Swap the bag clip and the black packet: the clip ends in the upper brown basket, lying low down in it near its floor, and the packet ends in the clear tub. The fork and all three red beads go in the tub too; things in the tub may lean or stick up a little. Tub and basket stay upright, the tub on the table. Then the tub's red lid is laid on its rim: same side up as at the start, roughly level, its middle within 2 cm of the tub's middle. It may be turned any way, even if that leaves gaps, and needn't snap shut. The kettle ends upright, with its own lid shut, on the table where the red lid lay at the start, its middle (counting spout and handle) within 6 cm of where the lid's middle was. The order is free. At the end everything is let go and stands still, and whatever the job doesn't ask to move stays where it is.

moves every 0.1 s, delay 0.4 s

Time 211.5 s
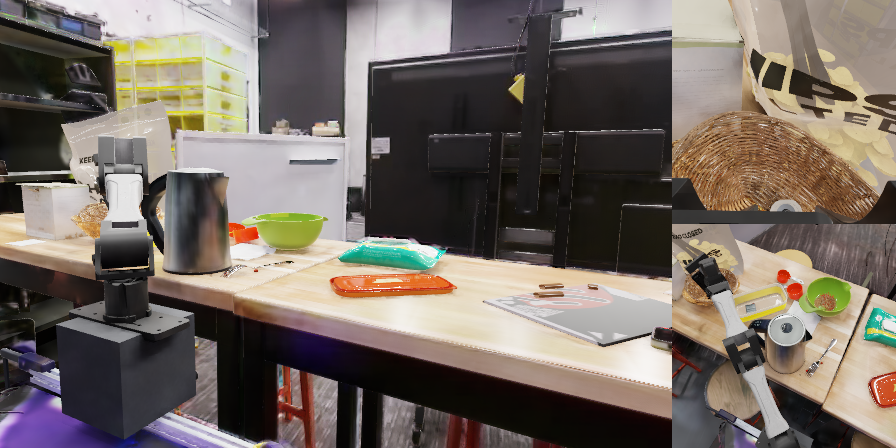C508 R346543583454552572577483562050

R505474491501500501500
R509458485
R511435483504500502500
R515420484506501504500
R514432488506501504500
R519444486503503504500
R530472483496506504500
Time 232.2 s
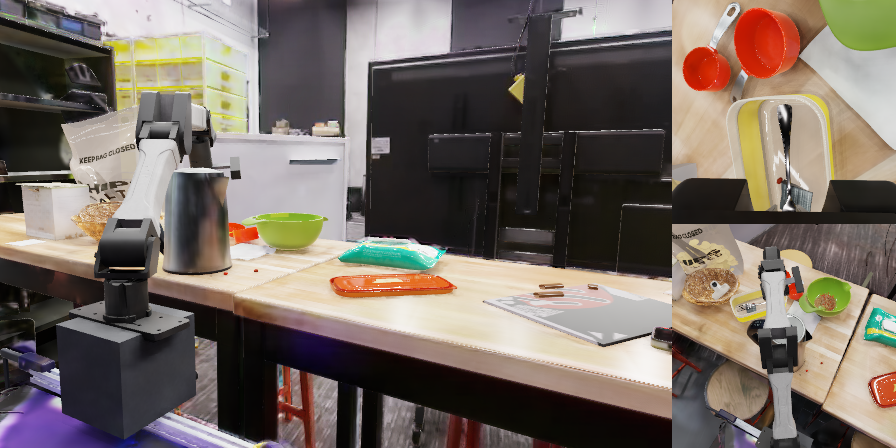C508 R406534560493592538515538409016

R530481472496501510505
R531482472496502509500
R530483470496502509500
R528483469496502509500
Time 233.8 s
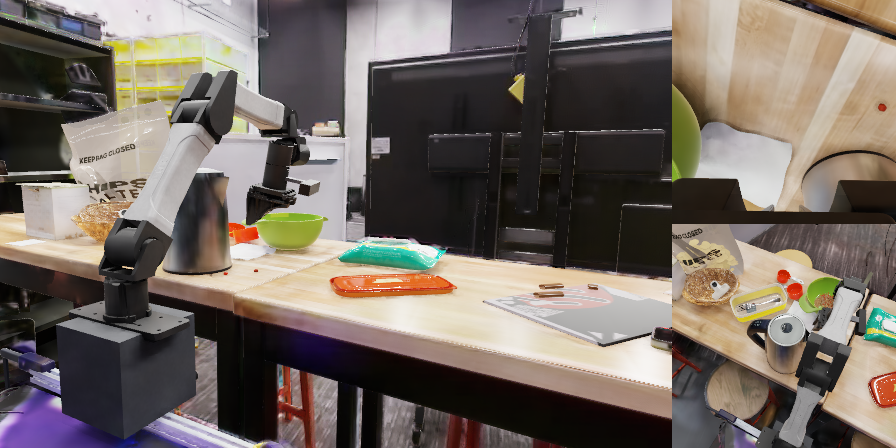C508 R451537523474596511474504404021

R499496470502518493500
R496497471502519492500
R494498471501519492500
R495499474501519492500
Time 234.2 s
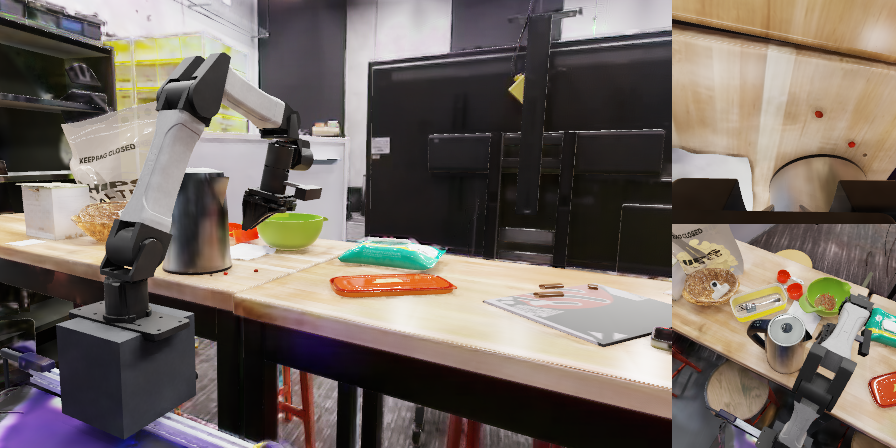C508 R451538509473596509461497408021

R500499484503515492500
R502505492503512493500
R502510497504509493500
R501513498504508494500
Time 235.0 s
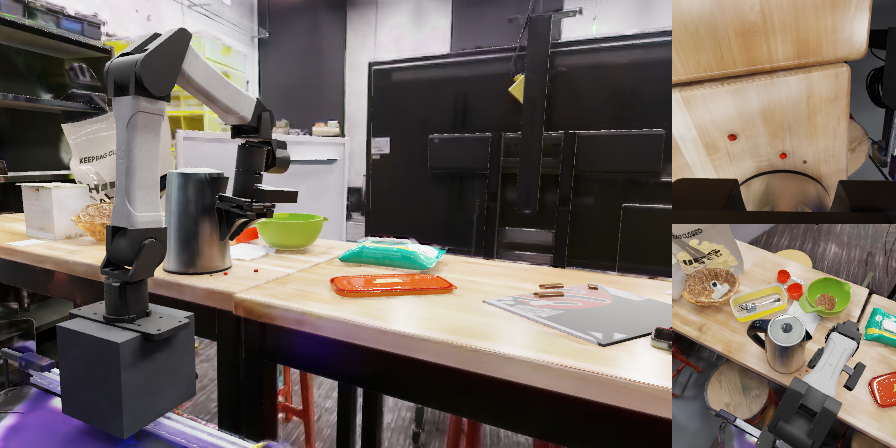C508 R445542489481598506436492423021

R504506509506500495500
R503507508506500496500
R502507508505500496500
R502505508505499497500
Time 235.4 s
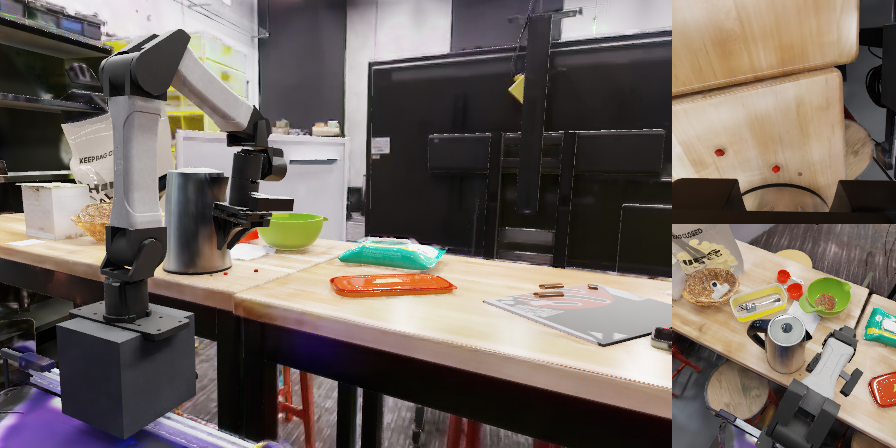C508 R444546488482598507433493426021

R502502508505499497500
R502501507505499497500
R501501506504499497500
R501501505504499498500
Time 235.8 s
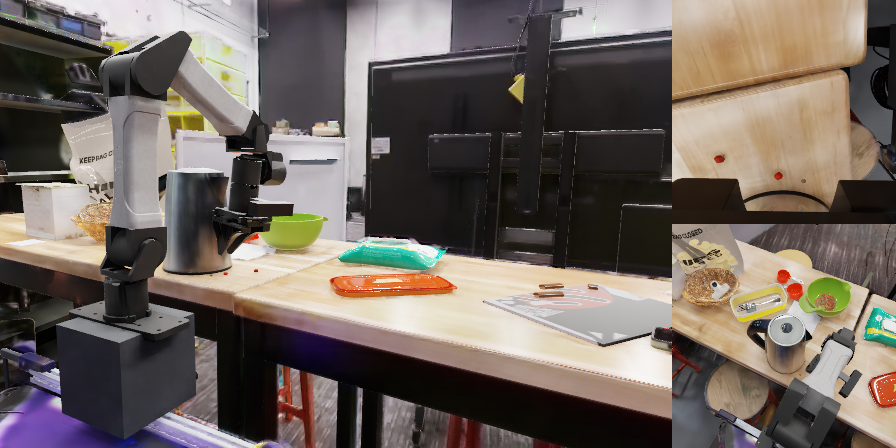C508 R444548488483598508432494426021

R501501505504499498500
R501500505503499498500
R501498504503499498500
R501497503
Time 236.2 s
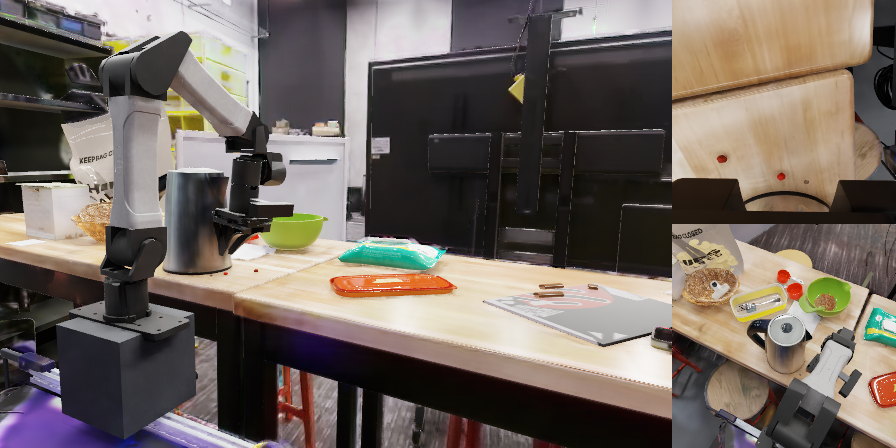C508 R445549489484598509432495426021

R501497501
R500498500
hold
hold
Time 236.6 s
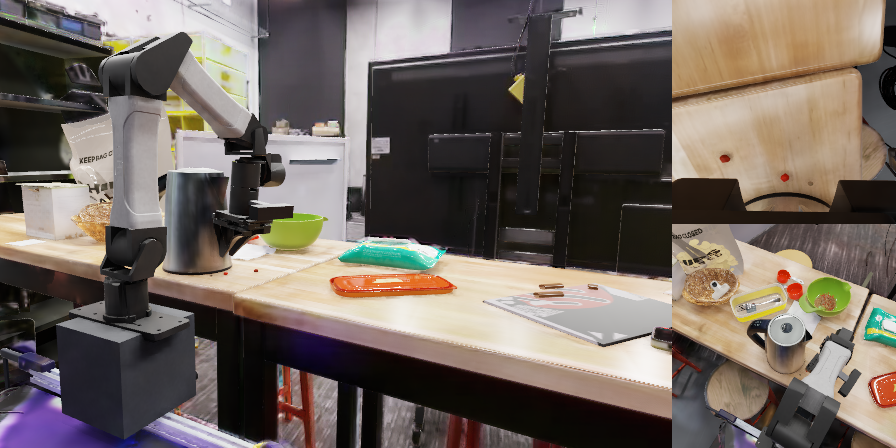C508 R445549490485598510433498426021

hold
R499508499
R498517499
R498522500
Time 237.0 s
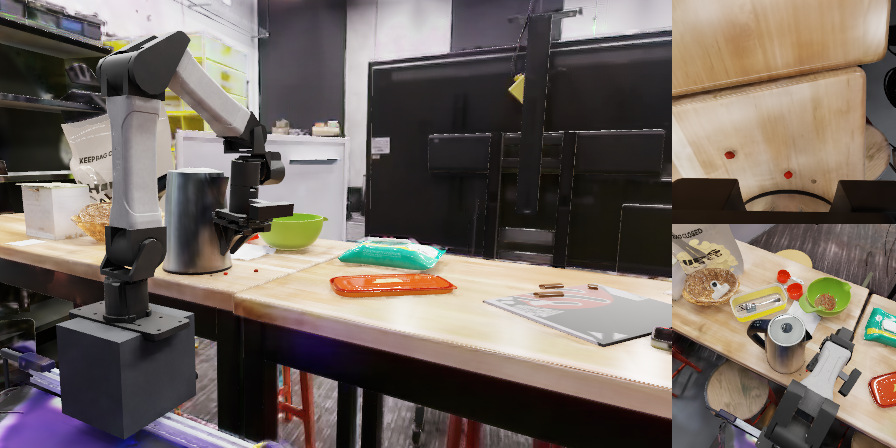C508 R445549490486598512433499426021

R499524502
R501521505
R501520505
R501520505
R501519504
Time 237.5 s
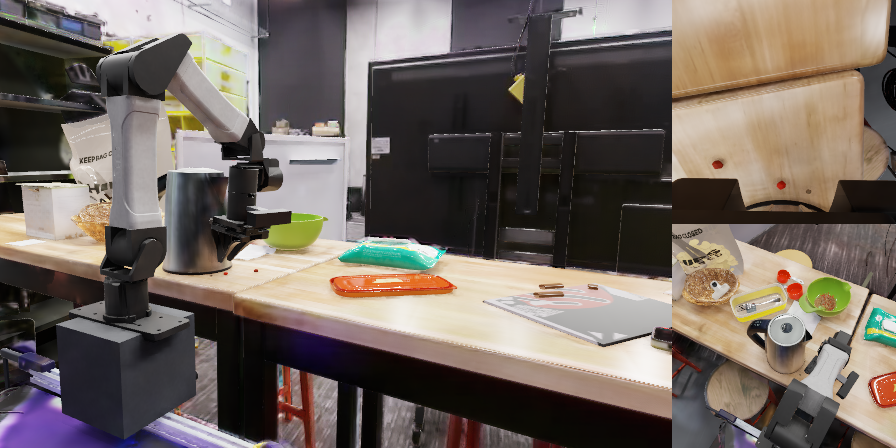C508 R444553489486598511433499426021

R501515503
R501511502
R500508501
R500508500
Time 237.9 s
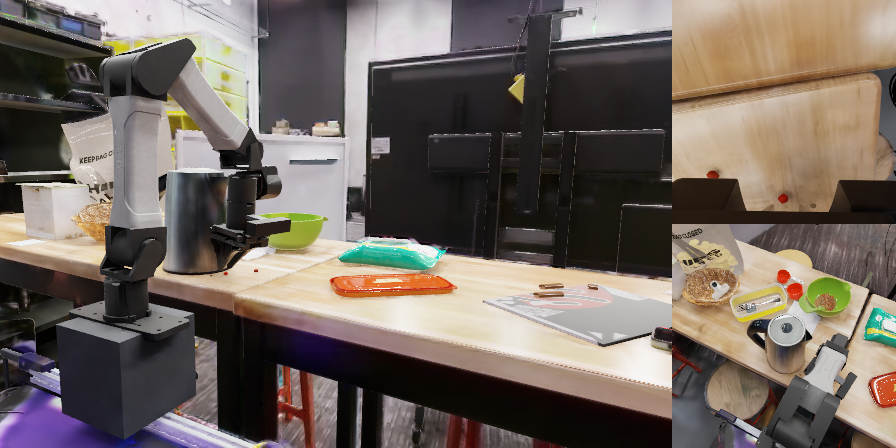C508 R444557490487598513434501425021

R499507499498501501495
R499504499498501501495
R499502499499501500495
R500502500499501500495
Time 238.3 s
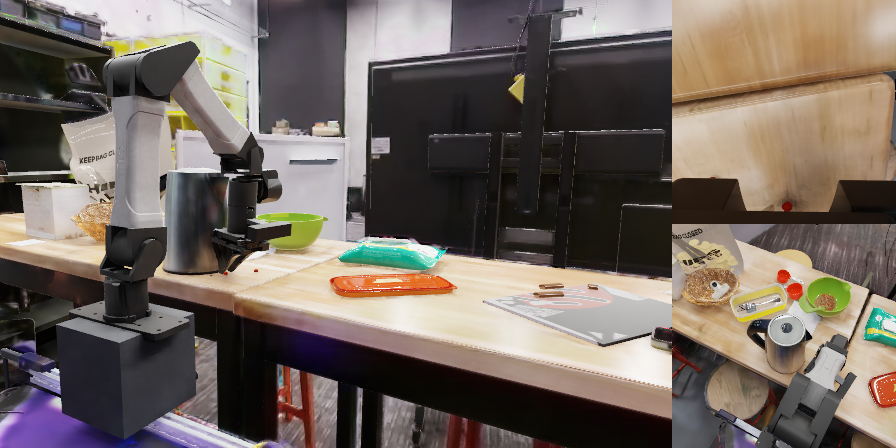C508 R444559491487598513434501425021

R500502500500501500495
R500502499499500500495
R500502499499500500495
R500502499499500500495
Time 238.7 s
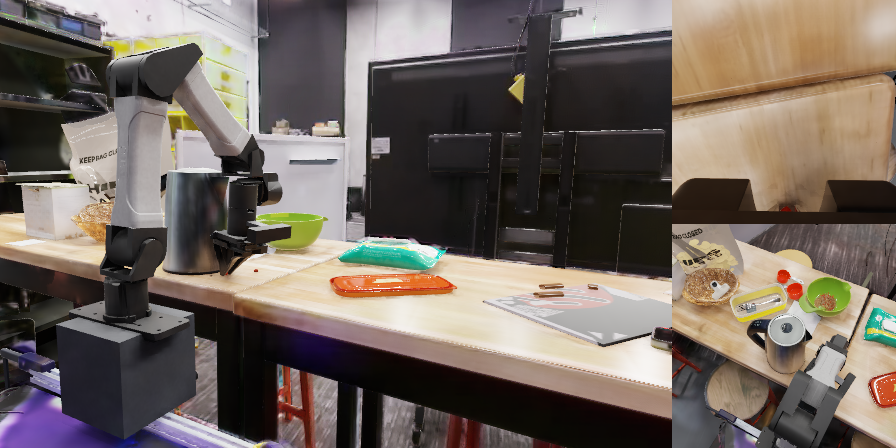C508 R444560490486598512433500426013

R500502499499500500495
R500502499499500500495
R500502499499500500495
R500490499499500500508
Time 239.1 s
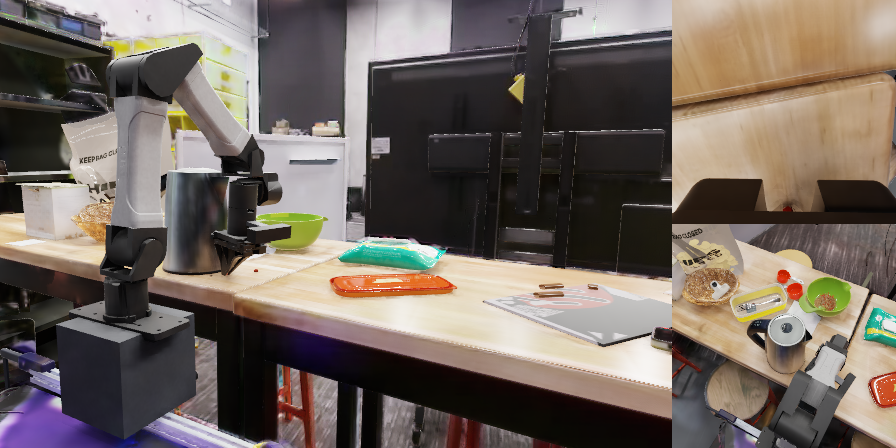C508 R444560491486598512433500426006

R500479499
R500470499
R500463499
R500467500
R498474498
R498479498
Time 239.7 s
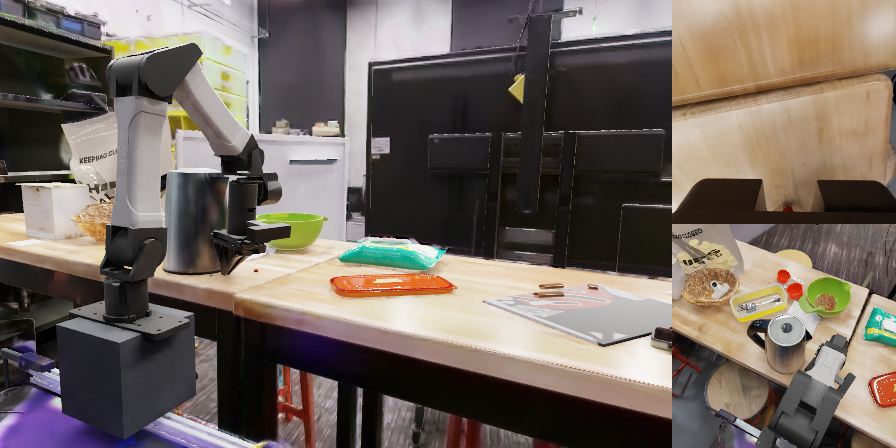C508 R444559490486598511433499426006

R499481499
R500481501503500500500
R500481502504500499500
R501483503504500499500
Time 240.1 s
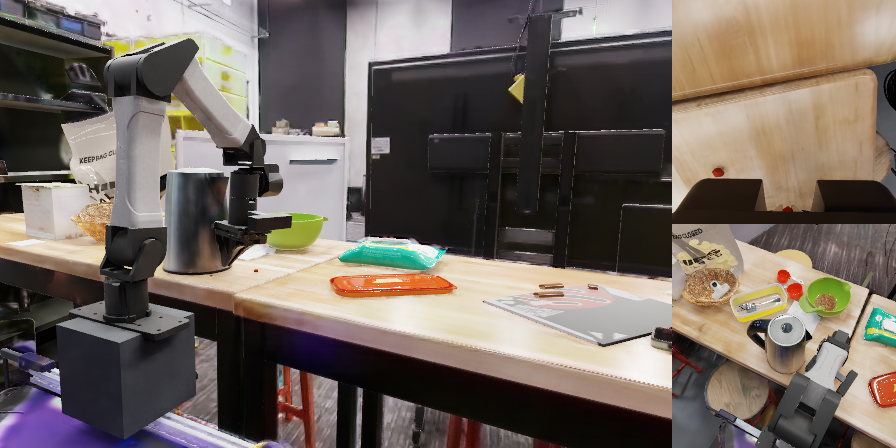C508 R444555490486599509433497426007

R500489502
R499496501
hold
hold
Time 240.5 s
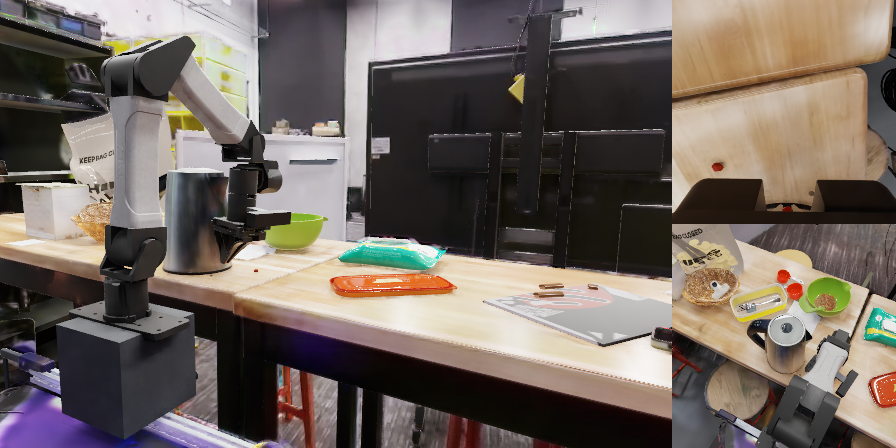C508 R444552490487599510433498426007

hold
hold
R504499505501493500500
R509497511502486498500
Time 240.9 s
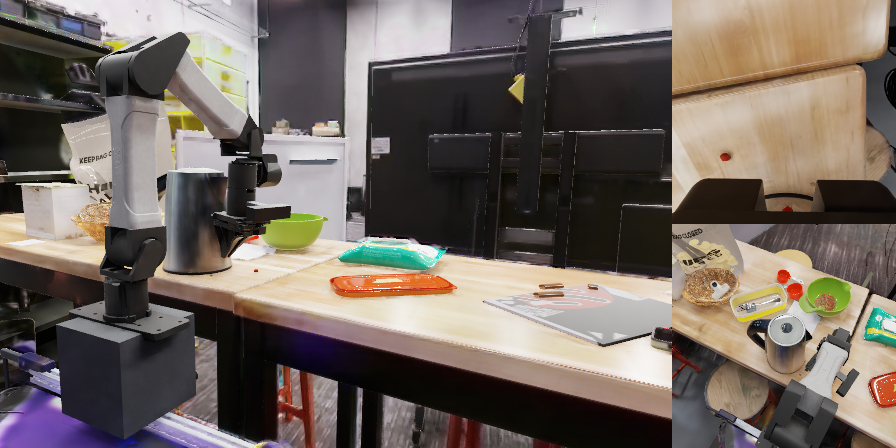C508 R444550490487599511433500426007

R513494517502479497500
R515496518502474496500
R515498515501472496500
R514500513500471496500
R513500513499471496500
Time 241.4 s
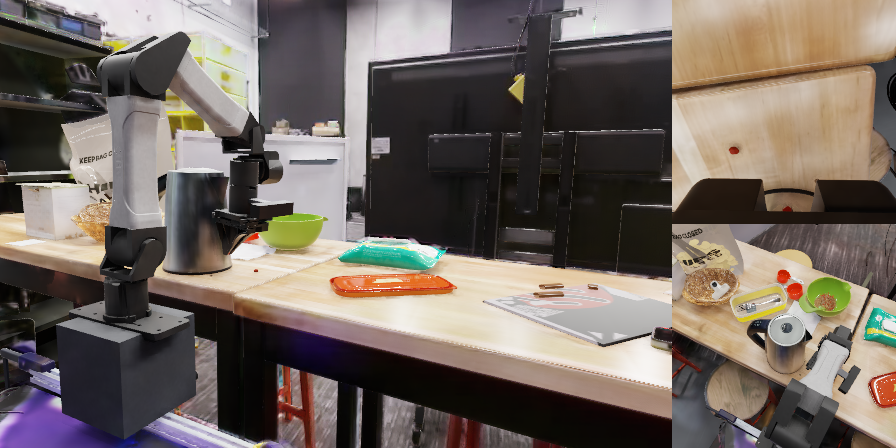C508 R445548493488598513437502422007

R512500513499470495500
R508500514499470495500
R505501515499470494500
R501502517498470494500
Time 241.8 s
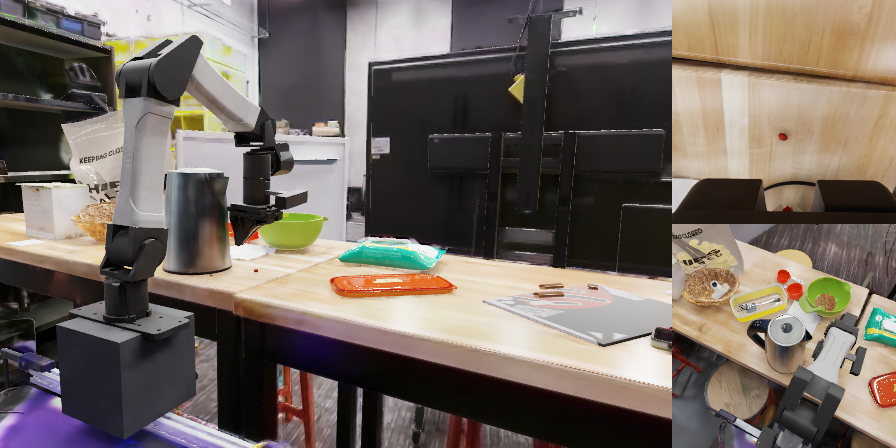C508 R450545500489598515459509409007

R497502519498469493500
R495502521498470493500
R494503522498470492500
R492503522498471491500
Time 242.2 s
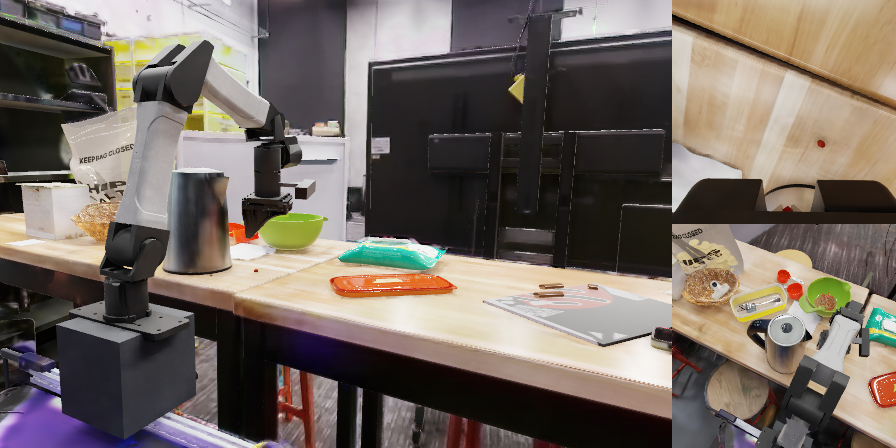C508 R453542507491598516484514402007

R490504523497471491500
R488504522497472491500
R488504523498472490500
R487505521498473489500
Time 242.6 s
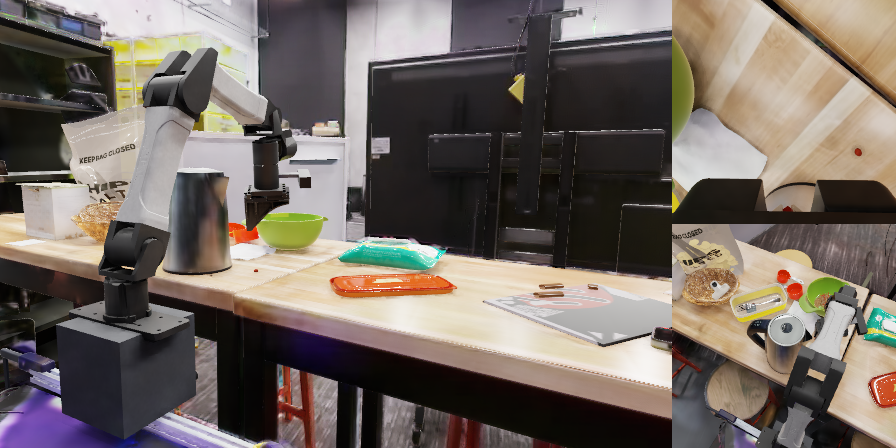C508 R451539516493598517513518403007

R486506521498473489500
R484506522498473488500
R484507523499473487500
R483507522499474487500
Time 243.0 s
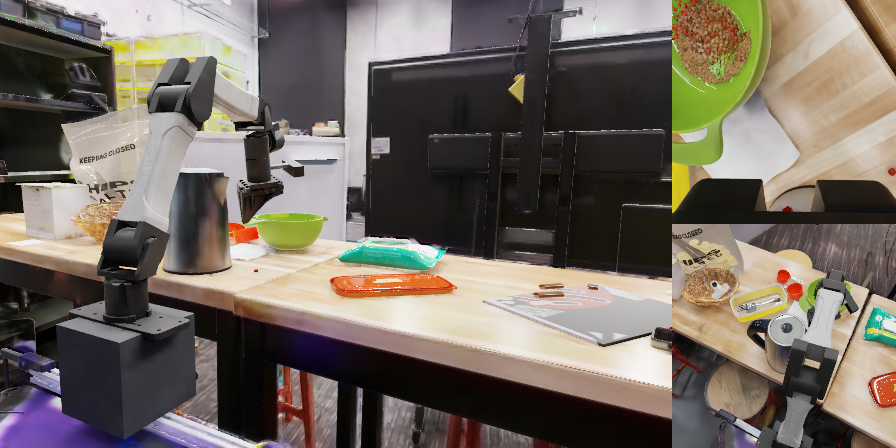C508 R445536525497598519541519411007

R482507522499474486500
R482508523500475486500
R482509523500475485500
R482511524501475485500
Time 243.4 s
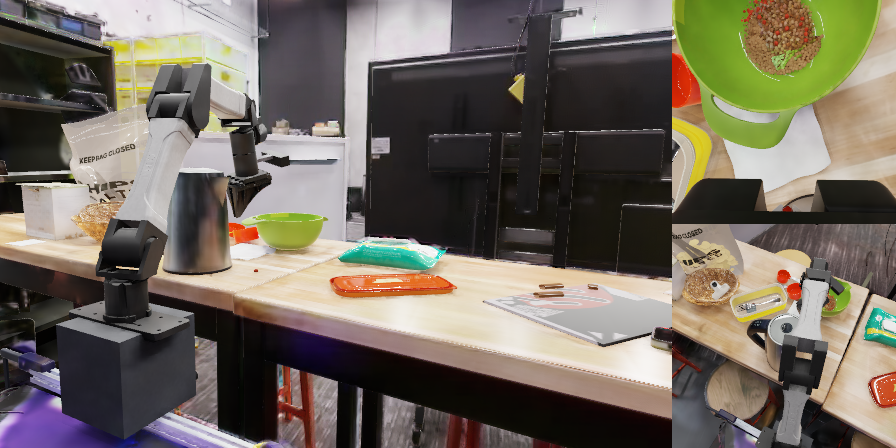C508 R438534533502597523564517425007

R483511526502475484500
R483511529503475484500
R483511533504475484500
R483511535506475484500
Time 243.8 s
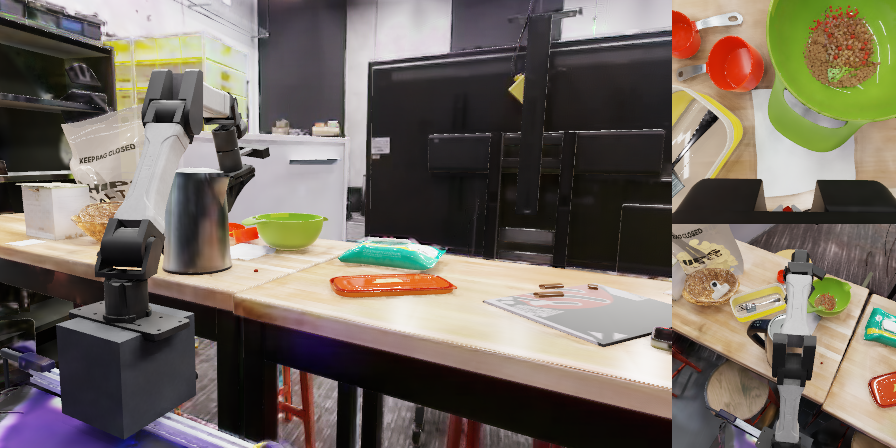C508 R430532540507596528582510444007

R482512535506475484500
R482513534507476484500
R481513536507476484500
R481517538508476484500
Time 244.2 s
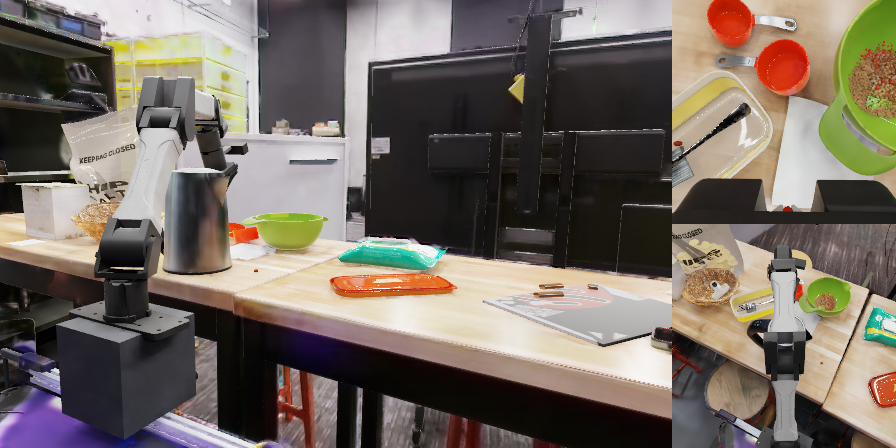C508 R422533546511594533594501467007

R481522540508475484500
R486531538507479486500
R491538534506484488500
R497535526504490491500
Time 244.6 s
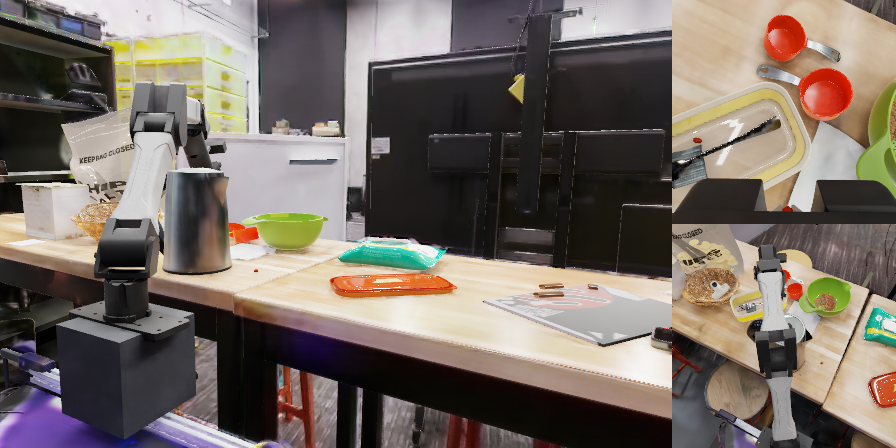C508 R415534552513590541599490490007

R501538519501494493500
R503538515500496495500
R502538513500498496500
R502536510500498496500
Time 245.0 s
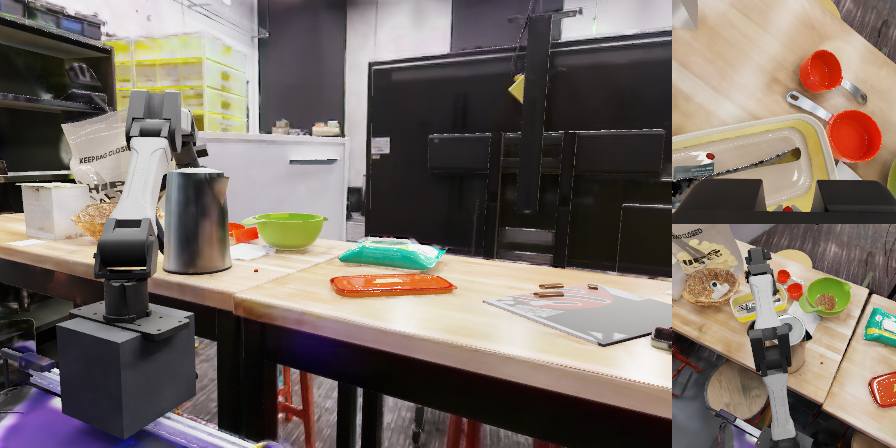C508 R410539560513586549598481508007

R503534508499499497500
R503532508499499497500
R503531508499499497500
R504531507499499497500
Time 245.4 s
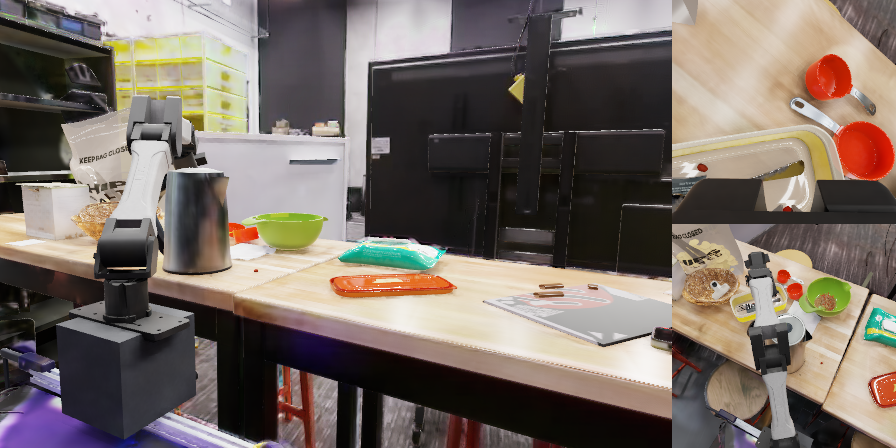C508 R410545564513585551597478511007

R504531506499499497500
R504532505499499497500
R503530504498499497500
R503528504498499497500
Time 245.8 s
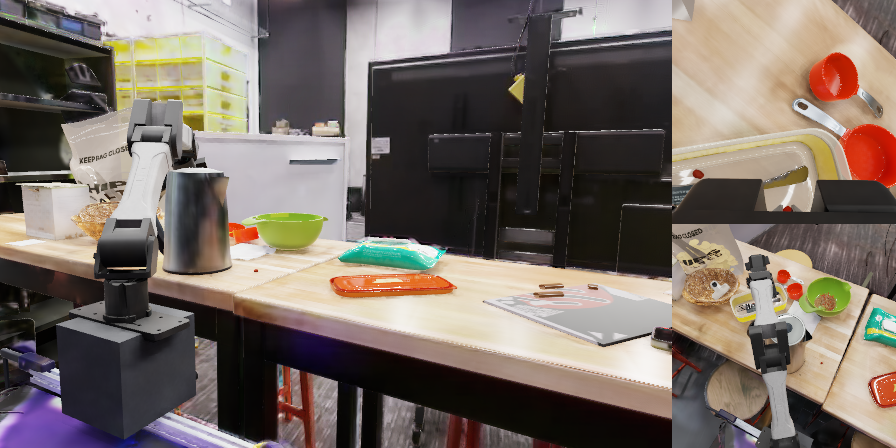C508 R410547565513585551597478512007

R503525503498500497500
R503522503499500497514
R504520504499500497513
R504521503499500497508
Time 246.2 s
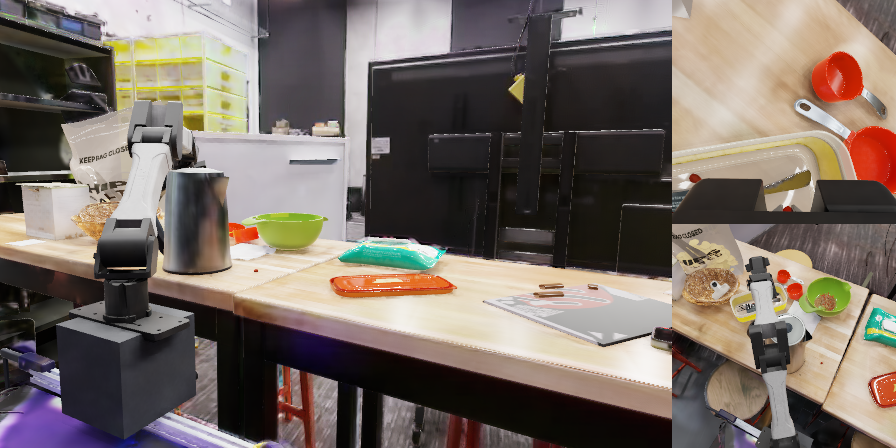C508 R410550565513585552597478512007

R504520502498500498500
R503515500
R501506500
hold
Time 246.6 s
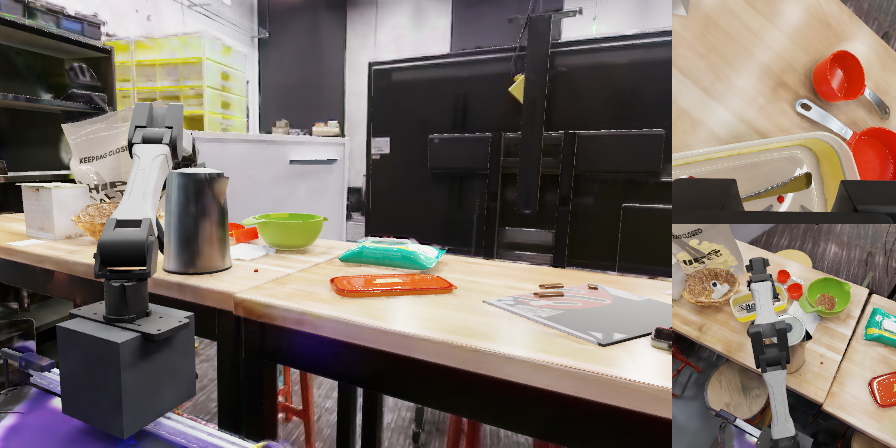C508 R410551566514584552597477512021

R500496501
R500497500
R500497500
R500497499
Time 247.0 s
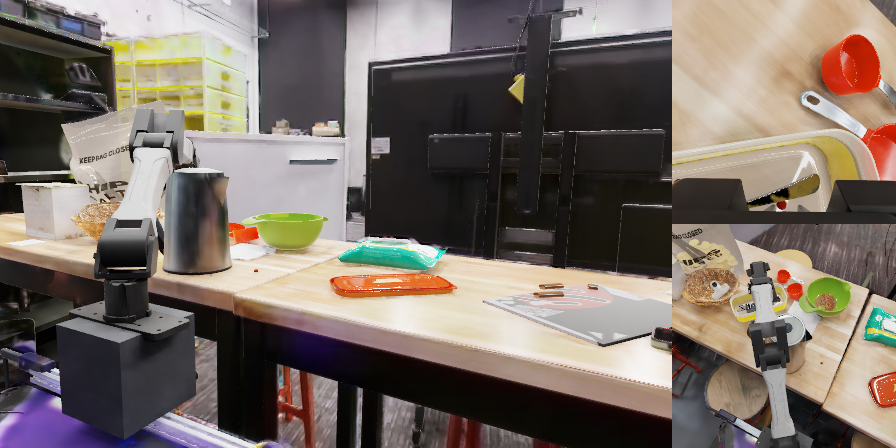C508 R410557566515585550596476513019

R500497499
R500497500
R500497500
R500497500
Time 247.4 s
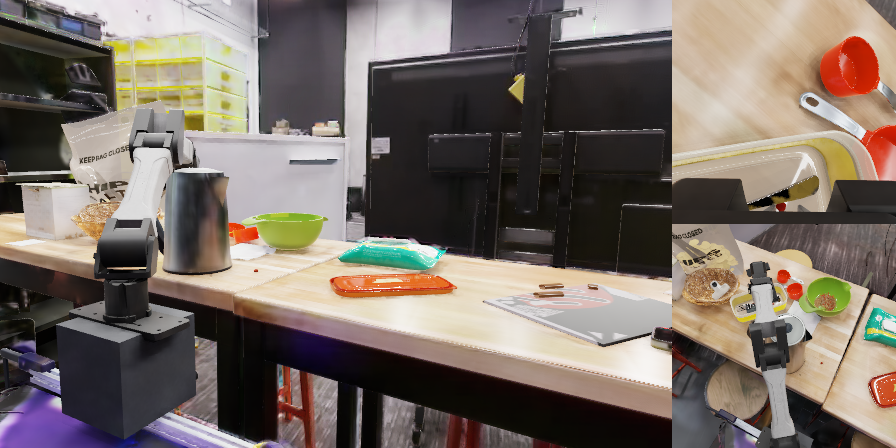C508 R410557566515585550596476512019

R499497500
R499497500
R499497500
R500497500
R500497500
R499484496
R498472493
R498455489
R498437486
R499425485
R501422483503501502500
R511440476499503504500
R521460471495505507500
R529482465491506509500
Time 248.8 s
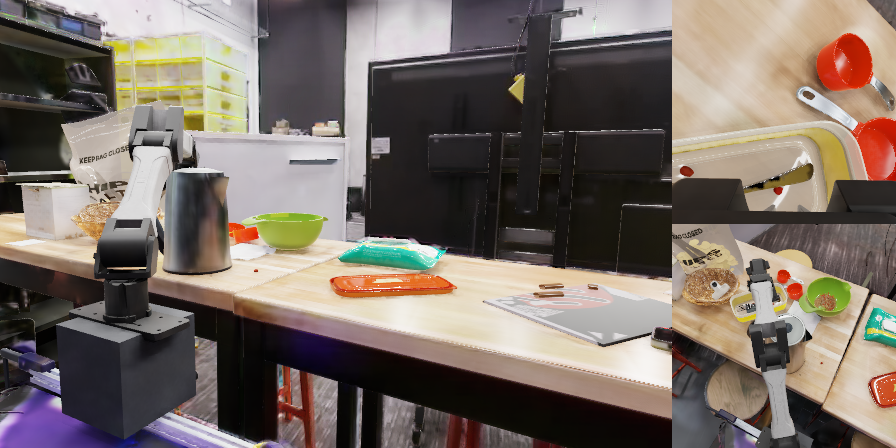C508 R411548564515586549596476513019

R537492464490508511500
R539497464490509512500
R534496465491509513500
R528494466492508514500
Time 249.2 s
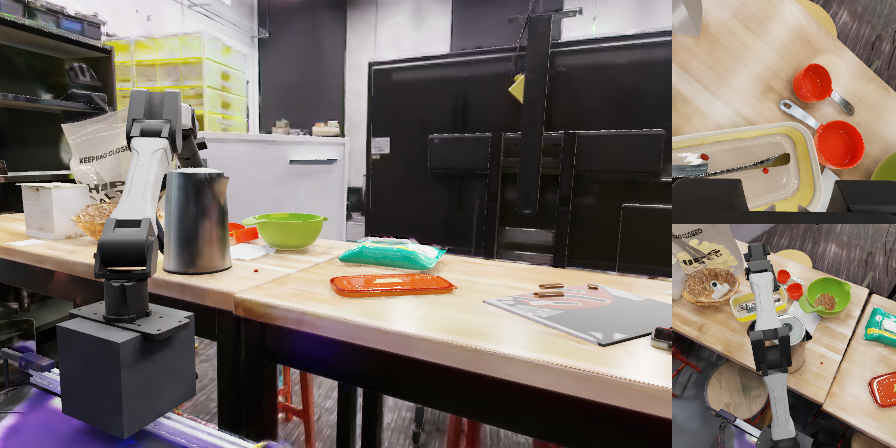C508 R413532560514585551597477511019

R525494466493507514500
R524494465493507514500
R524495465493507514500
R524495465493507514505
